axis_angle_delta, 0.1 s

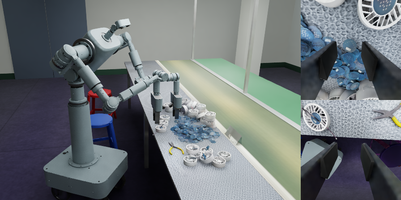R 481 -139 135, 0 0 -100, 52 -85 0, 43. L 531 165 49, 1 1 -100, -54 84 0, 43. Camera 999 -1675 866, -32 88 -34, 94 34 0

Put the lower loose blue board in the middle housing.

right position: 0.0 0.0 0.0; rotation: -0.22 -0.36 -0.91 0.1; gripper: 4.3
left position: 0.2 0.0 0.1; rotation: -0.06 0.67 -0.74 0.1
